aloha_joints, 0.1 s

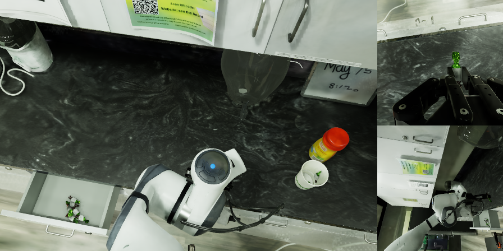R joints -30 -16 9 -160 8 154 -10, 389 -154 164, 17 -4 -98, 32 95 2, 19. Camera 160 -94 1026, 44 0 -90, 1 -100 1
[-0.528, -0.283, 0.158, -2.787, 0.139, 2.681, -0.183, 0.21]

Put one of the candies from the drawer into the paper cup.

[-0.563, -0.214, 0.100, -2.732, 0.117, 2.724, -0.283, 0.00]
